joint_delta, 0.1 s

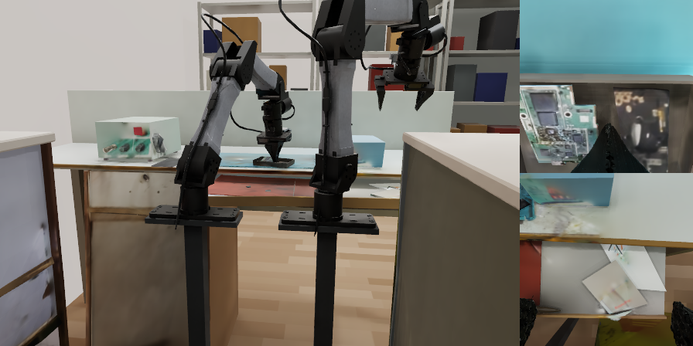R joints -45 88 94 -76 -21 -43, 275 -340 255, 48 2 -88, 2 -100 -2, 94. L joints -18 126 105 -59 0 -4, 447 8 65, 16 -5 -99, -25 -97 0, 0. Camera -828 -113 300, 97 13 -21, 14 -99 0

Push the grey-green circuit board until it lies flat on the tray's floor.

L502501499501503503500
